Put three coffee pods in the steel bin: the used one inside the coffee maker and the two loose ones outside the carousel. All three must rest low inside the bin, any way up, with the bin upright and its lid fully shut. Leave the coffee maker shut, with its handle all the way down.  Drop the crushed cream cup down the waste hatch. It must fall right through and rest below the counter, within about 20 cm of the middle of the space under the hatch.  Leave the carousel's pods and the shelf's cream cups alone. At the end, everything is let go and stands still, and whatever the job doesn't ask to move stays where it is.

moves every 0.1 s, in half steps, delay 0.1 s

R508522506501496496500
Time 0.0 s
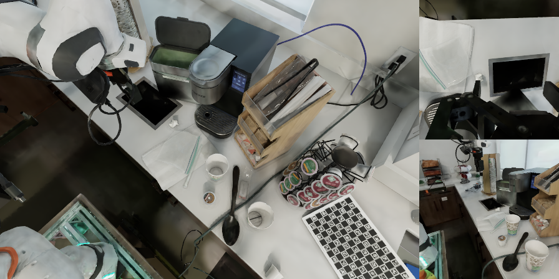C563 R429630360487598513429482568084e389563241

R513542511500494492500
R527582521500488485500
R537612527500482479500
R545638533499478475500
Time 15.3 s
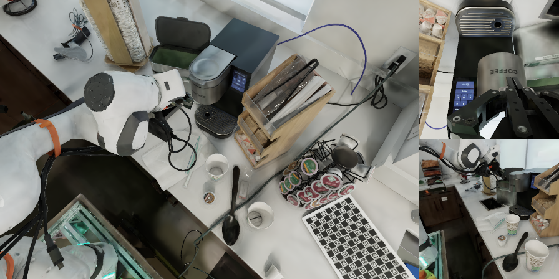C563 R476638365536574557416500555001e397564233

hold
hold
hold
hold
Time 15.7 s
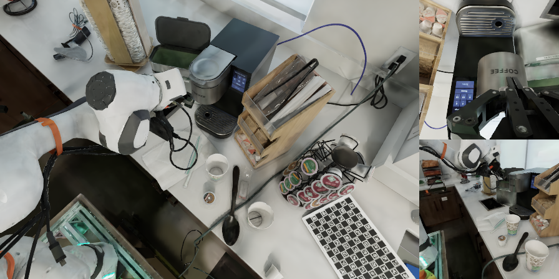C563 R476638366537574556416501554001e398564234

hold
R510504512
R518508528
R529512544
R535516557
R530508554
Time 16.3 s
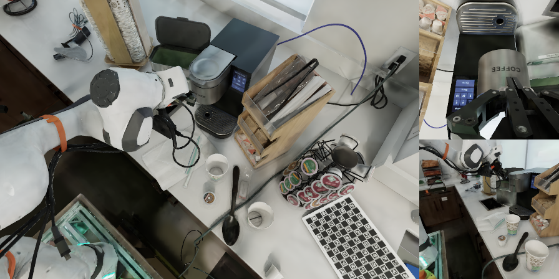C563 R479639368537574556416501554001e399564237

R526498549
R518474534
R510454520
R505442509
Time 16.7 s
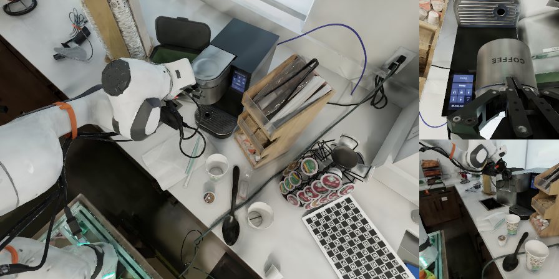C563 R482639374538574556416501555001e401564244

R500500500500500500499
hold
R500508500
R500506500
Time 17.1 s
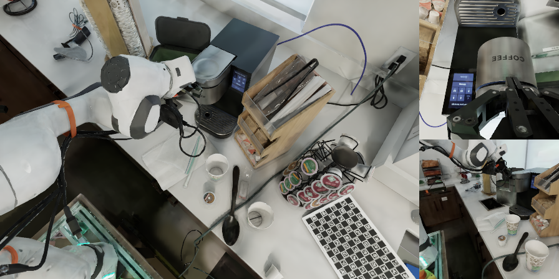C563 R482638374538574556416502555001e401564243

hold
hold
hold
hold
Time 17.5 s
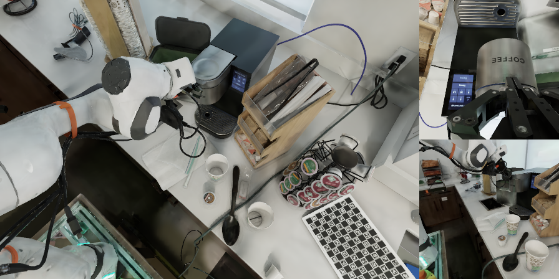C563 R482639374538574556416501555001e401564244

hold
hold
hold
R499494498499500502499
R497490497499500504499
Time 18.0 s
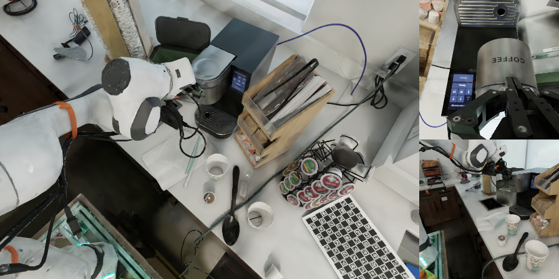C563 R482639374538574556416501555001e401564244

R497484497
R498478499
R498468499
R498458499
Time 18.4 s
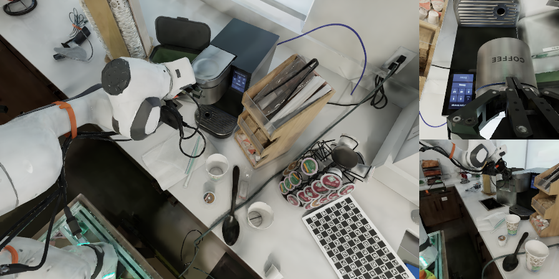C563 R482638374538573556416501555001e401564243

R501446502
R504436505
R507430510
R508428514
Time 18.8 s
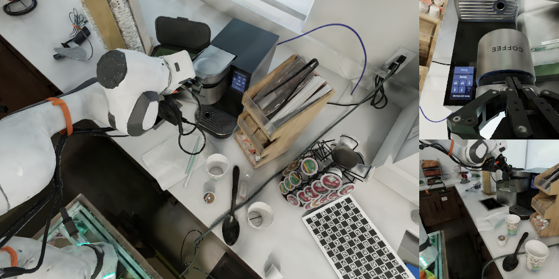C563 R483632375538573557416501555001e401564242

R512432520495498505499
R514438521491498507499
R513448525485498513499
R511454530478498517499
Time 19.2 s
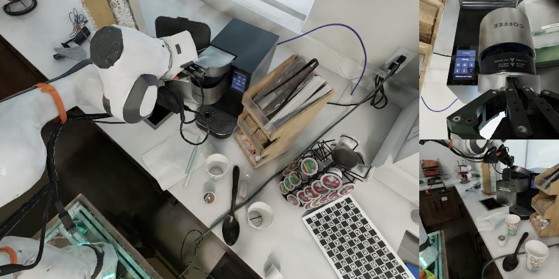C563 R485621377538573557417501555001e401564242

R505480526469498521499
R502504520462498526499
R502530522462498526516
R505546526465498524516
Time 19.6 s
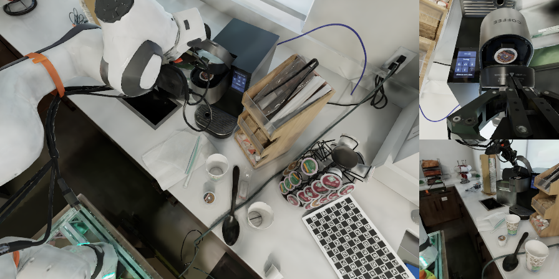C563 R486617379532583547417501555002e402564249

R509554531471498521530
R509556531476498517520
R509554531478498517532
R508550529480498516527
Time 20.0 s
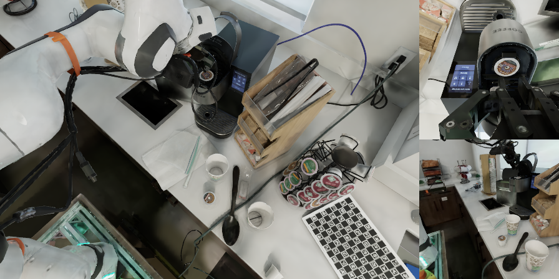C563 R488625383525590535417501555026e406567260

R507542525482498516531
R507538523483498513522
R502524514487498512513
R498510507490498509500
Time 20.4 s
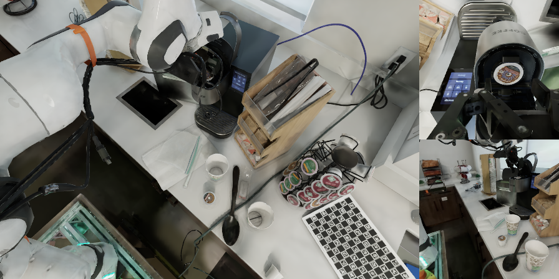C563 R490633387521593529417501555060e408570269

R494500500492498509500
R490494495494498508500
R488492493496498507500
R488494493496498507500
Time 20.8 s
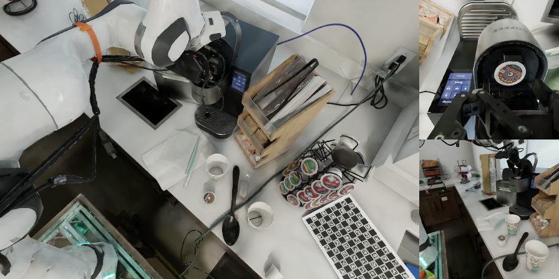C563 R491634388520594527417502555062e409571272

R490496495496498507500
R493500496
R496502499
R498504501
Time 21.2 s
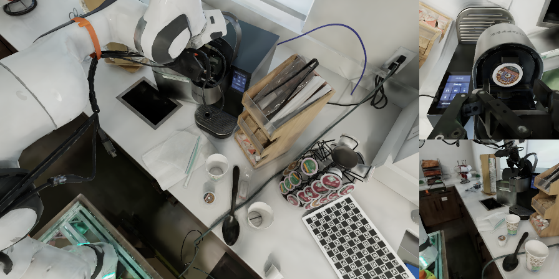C563 R490633387517595526416500555062e410572272

R499504502
hold
hold
hold
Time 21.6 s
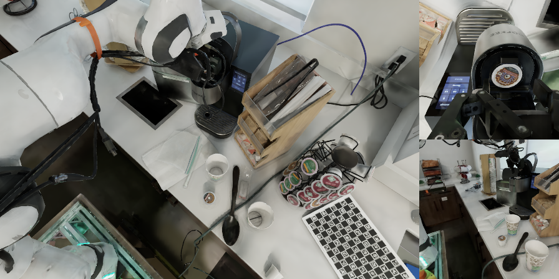C563 R490633387516595525416500554062e410572273

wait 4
R505510505
R513520509501500498500
R516528512
R518532513
R516530514
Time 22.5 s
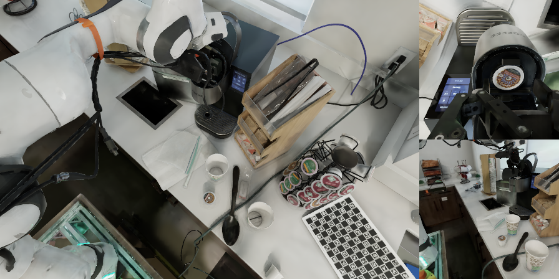C563 R490635387516596524416500555062e410572273

R513526511
R510522507505498496492
R509518504505498496492
R507518502506500498493
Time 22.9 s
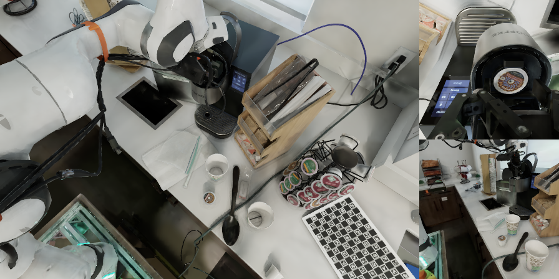C563 R491639389516596524416501555057e411573275

R506520500
R506518500
R506514500
R506510500
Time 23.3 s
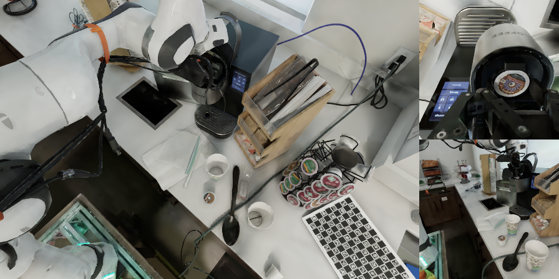C563 R491640389516596524416500555054e411573275

R506508500
R506506500503498497460
R504506499503498497460
R501506498502498499460
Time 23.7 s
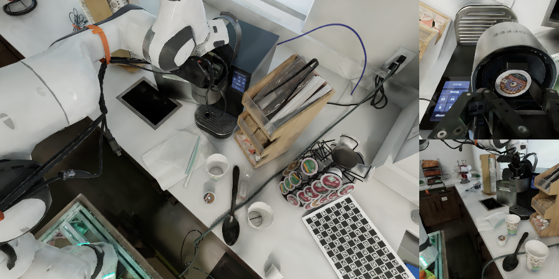C563 R492641389517595525416500555051e411573275

R496508499502498499460
R495508497500500500460
R495508497500500500460
R495508495
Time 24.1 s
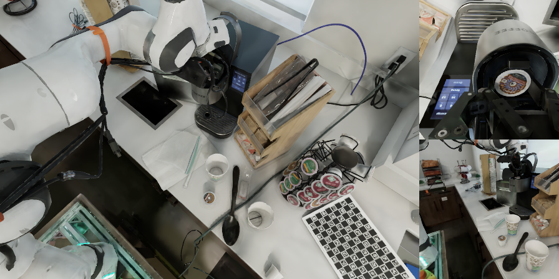C563 R493641389518595527416500554050e411573275

R495508495
R495508495
R495508495
R495508495
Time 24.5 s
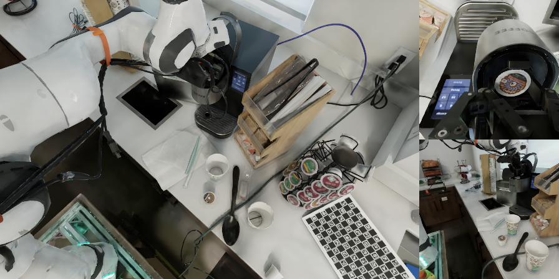C563 R492641389518595527416500554050e411573274

R495506495
R495506495
R495506495
R495506495
R495506495
R495506495
R495506495
R497494497
R499480496
R496462493500500500490
R495442489501500498490
R486418481505500495490
R480402473510500493490
R459400472509498493490
R438406474509498495490
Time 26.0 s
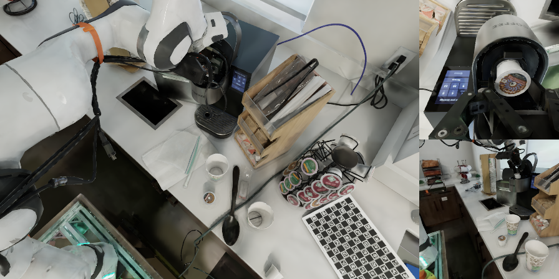C563 R491632389519593531415499553050e409571271

R410422499505494503490
R390438521500490508490
R387460547496488514490
R390476567494486516490
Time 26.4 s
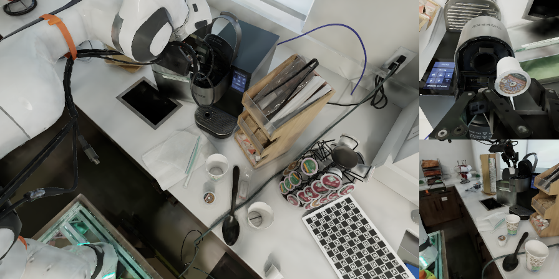C563 R478622390516592536412497547050e406568265

R410496584493486519490
R429512599493486519490
R449530612492486517490
R463542619494484514490
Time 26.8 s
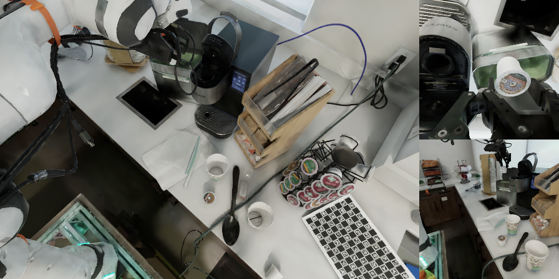C563 R462624400504593535409489540050e405570270

R470548621494482514490
R472550620494482514490
R475548617494482514490
R477544615496482514490
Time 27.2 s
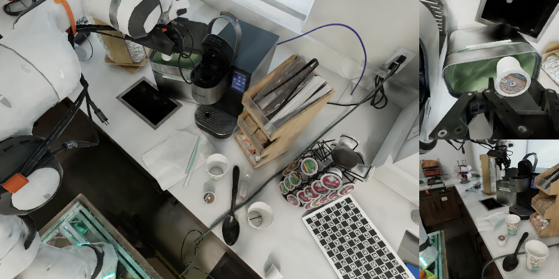C563 R454633415494594533407483532050e409579284

R480552604495484512490
R483560592493484510490
R489572572492488509490
R495580555490490507490
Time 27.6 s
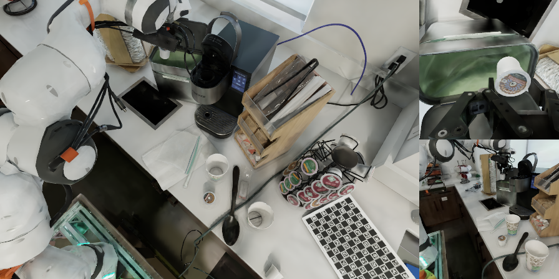C563 R450644428485595529406477526050e413592298

R500586537489492505490
R503584526488494503490
R503580518490494503490
R501576512490496503490
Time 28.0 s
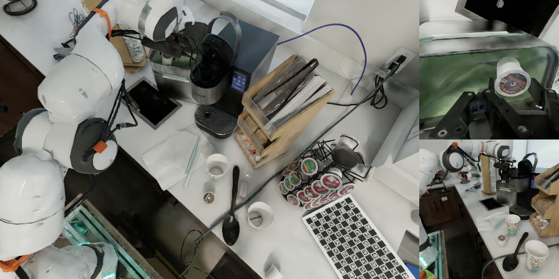C563 R450660433482596523406476524050e417604306

R500570508492496502490
R500566508494496500490
R500562508494496500490
R503560512
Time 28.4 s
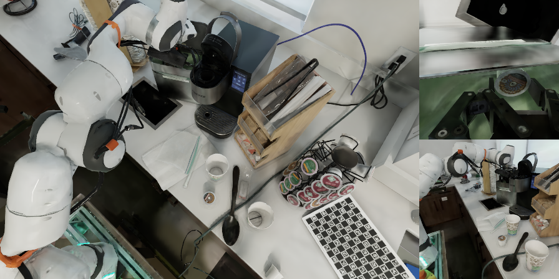C563 R449673433479596518406475524050e418610310

R504558513
R506556515499498498490
R505548511
R505540509
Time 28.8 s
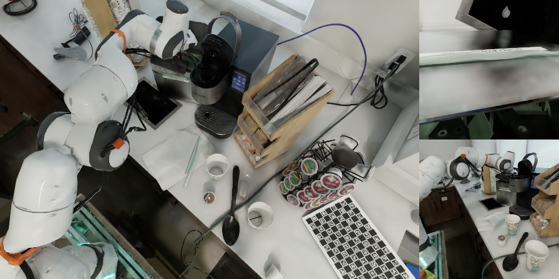C563 R449684433479596516406475523050e418614311

R505534511
R503530510
R502518508
R502506506
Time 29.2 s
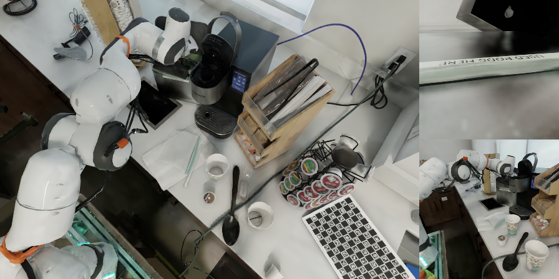C563 R449690433479596516406475523050e419617312

R502496506501500498514
R502490506501500498512
R502490506501500498512
R502490506501500498507
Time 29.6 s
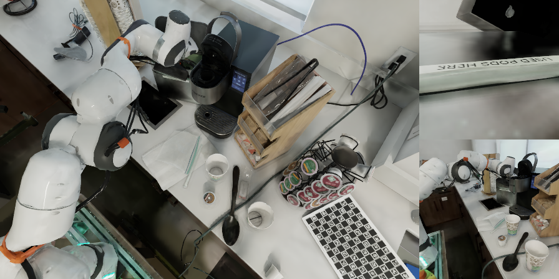C563 R449692433479596516406475523059e419617312

R501490504
R501492502
R501492502
R501494502
